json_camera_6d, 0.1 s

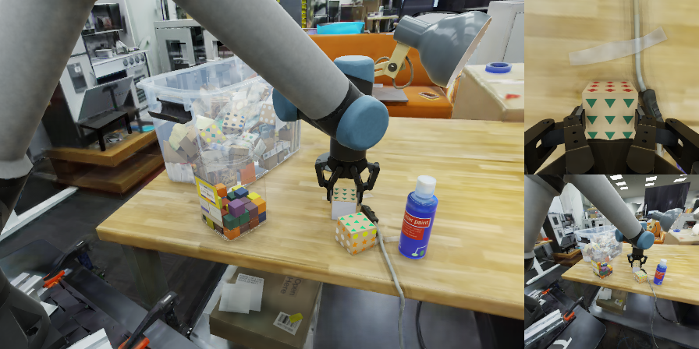R 188 51 739, 6 87 48, 97 6 -24, 48. Camera 458, -6 -87 -48
{"arm": {"position": [0.188, 0.051, 0.739], "rotation": [0.236, -0.484, 0.843, 0.970, 0.062, -0.236], "gripper": 0.048}}

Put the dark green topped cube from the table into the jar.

{"arm": {"position": [0.185, 0.021, 0.722], "rotation": [0.235, -0.482, 0.844, 0.970, 0.064, -0.234], "gripper": 0.008}}
